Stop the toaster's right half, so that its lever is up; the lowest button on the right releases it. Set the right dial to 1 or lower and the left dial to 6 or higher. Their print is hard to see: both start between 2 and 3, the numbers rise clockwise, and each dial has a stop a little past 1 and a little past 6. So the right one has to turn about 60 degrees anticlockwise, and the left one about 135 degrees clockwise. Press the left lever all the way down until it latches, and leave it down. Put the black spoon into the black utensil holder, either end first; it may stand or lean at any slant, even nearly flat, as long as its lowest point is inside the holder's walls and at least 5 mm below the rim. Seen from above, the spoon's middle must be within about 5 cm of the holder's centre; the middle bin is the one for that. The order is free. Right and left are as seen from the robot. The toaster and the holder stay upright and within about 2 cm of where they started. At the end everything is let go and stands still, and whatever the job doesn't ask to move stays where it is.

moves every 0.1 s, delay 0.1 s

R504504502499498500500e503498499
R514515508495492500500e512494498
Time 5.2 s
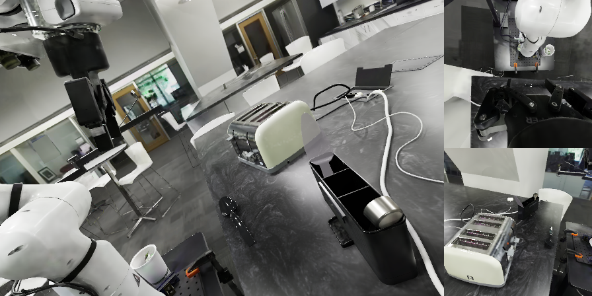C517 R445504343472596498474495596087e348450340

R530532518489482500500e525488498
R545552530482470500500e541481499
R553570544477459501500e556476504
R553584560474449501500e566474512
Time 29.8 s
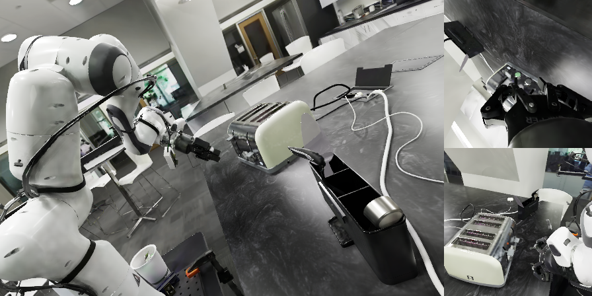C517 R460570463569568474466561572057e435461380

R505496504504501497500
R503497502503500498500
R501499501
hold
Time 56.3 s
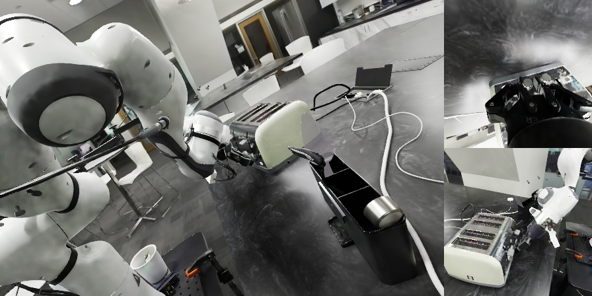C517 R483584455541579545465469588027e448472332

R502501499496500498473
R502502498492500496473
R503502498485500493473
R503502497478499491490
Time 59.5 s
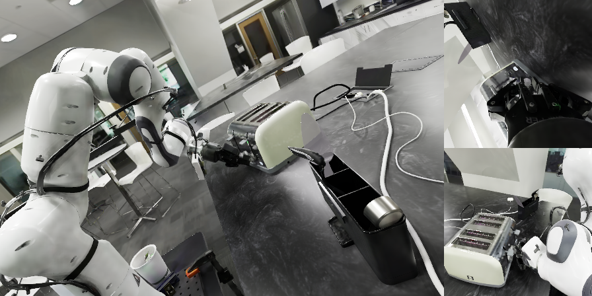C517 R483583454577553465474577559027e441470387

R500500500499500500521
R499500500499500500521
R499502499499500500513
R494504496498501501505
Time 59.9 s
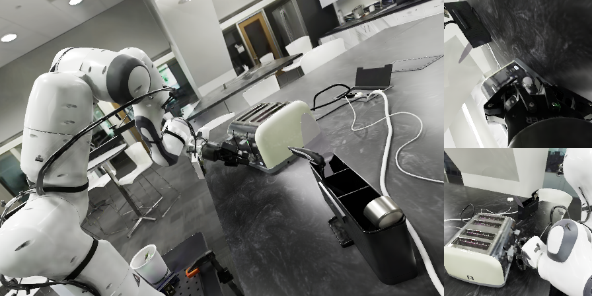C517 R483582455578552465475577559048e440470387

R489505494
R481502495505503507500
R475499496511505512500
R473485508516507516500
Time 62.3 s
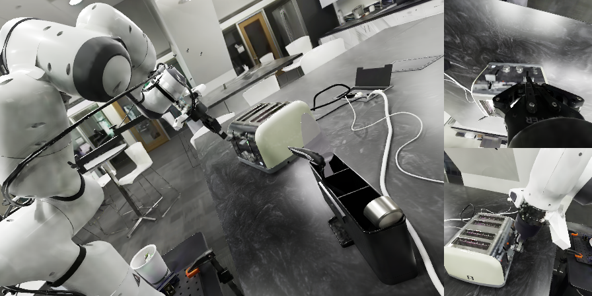C517 R472558474530596500463511592000e444463358

R501501503
hold
hold
hold
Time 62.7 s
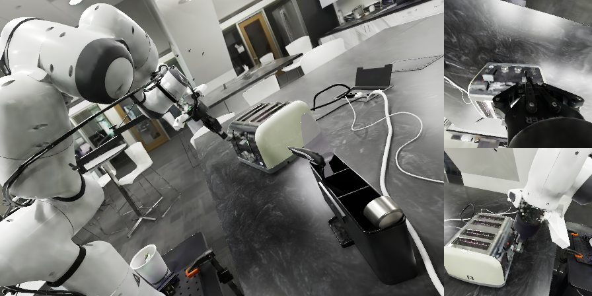C517 R472559474528596502461509592000e445464357

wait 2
R501502500
R501505501
R501507501
R501510501
R501513501
R501513501
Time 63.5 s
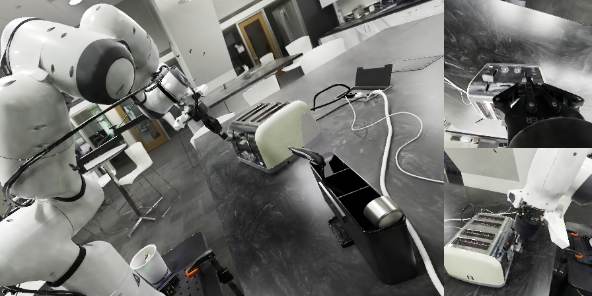C517 R472560474527596502462509592000e445465358

R501514501
R501514502
R501514502
R500515502
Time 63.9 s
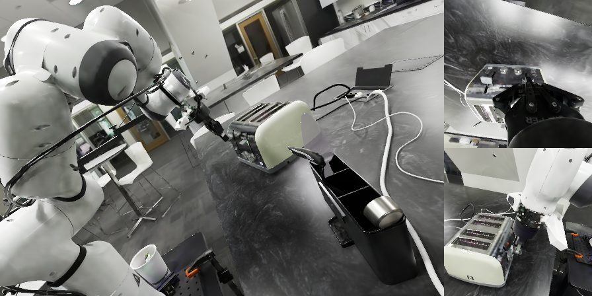C517 R472562474527596502461509592000e446465358

R500516501
R500517501
R500518501
R500519501
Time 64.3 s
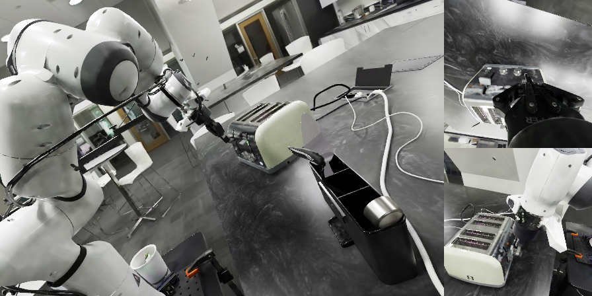C517 R472564474527596502460509591000e446466359

R500518501
R500518501
R500518501
R500518501
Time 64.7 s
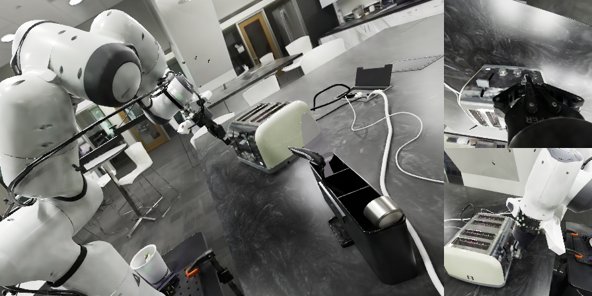C517 R472566474527596502460510591000e447467359

R500518501
R500519500
R500518500
R500518500
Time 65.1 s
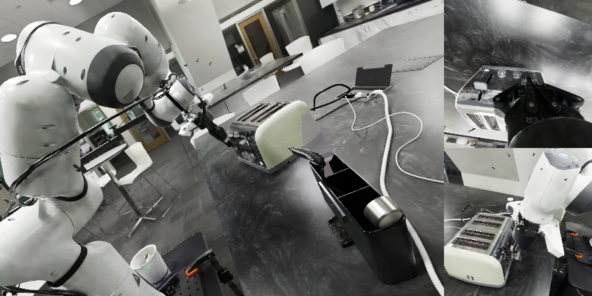C517 R472569474527596502460509591000e448468360

R500519500
R500518500
R500519500
R500519500
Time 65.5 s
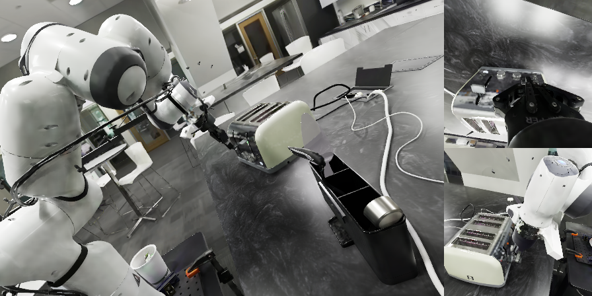C517 R472572474527596502460509591000e449468360

R500518500
R500518500
R500517500
R500517500
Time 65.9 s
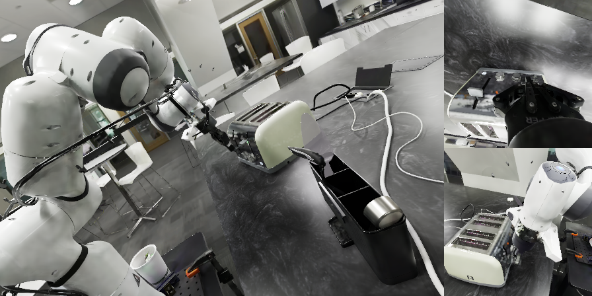C517 R472574474527596502460509591000e449469361

R500517500
R500517500
R500518500
R500518500
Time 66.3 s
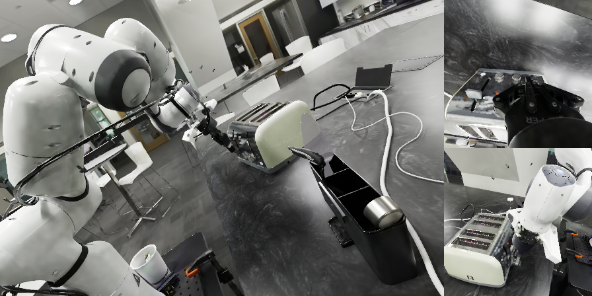C517 R472575475527596502460510591000e450470361

R500518500
R499518499
R499518499
R499518499
R499518499
R499518499
R499518499
R495510497501503500500
R491502495501504499500
R481492490500504500540
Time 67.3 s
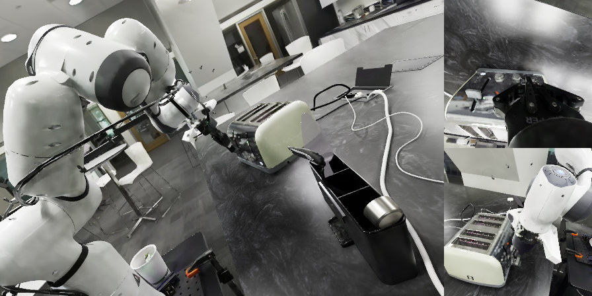C517 R472575475527596502460509591000e449469361

R471482485499504500540
R466469476493505502540
R466460468486505503540
R478469471487504501540
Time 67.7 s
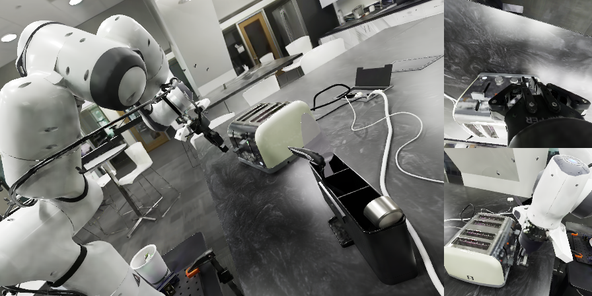C517 R463568472522597500462509592029e448467359

R489481479490502499540
R499493485493502498540
R502499487495502498540
R502500489496501498532
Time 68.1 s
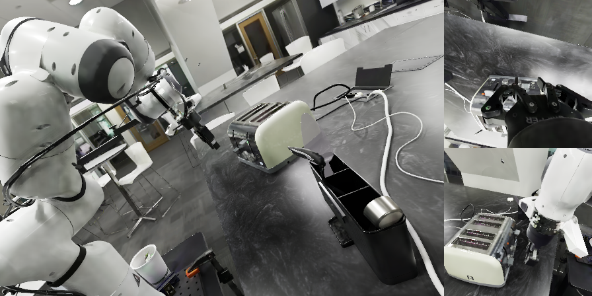C517 R460563470522597495462514592063e445464358

R502500489496501498524
R501500491496501499515
R501500494497501499507
R501499497
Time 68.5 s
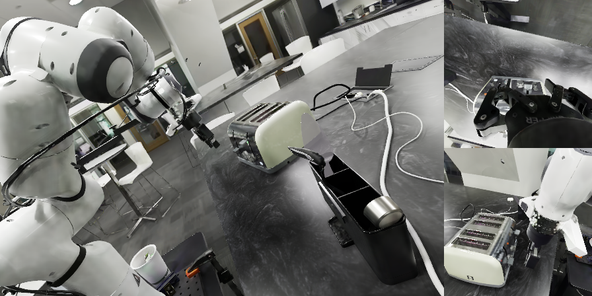C517 R460563467522597491463517592087e444463358

hold
hold
hold
R499502501
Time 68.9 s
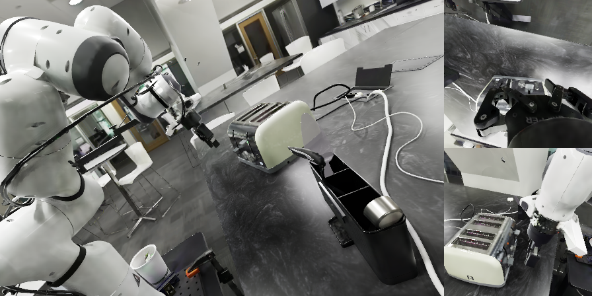C517 R461563467524597490464518592087e443462358

R499502501
R499501502
R499501502
R499500502
R499500502
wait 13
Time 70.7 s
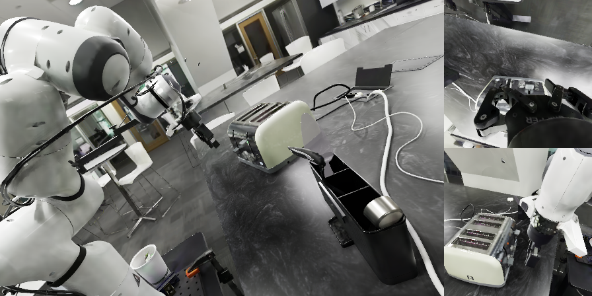C517 R461563467523597490464518592087e443463358

hold
hold
hold
hold
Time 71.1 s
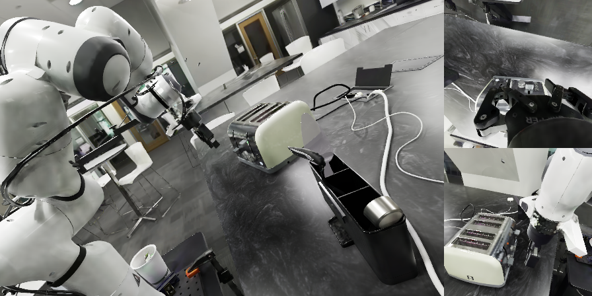C517 R461563467523597490464518592087e443463358

done
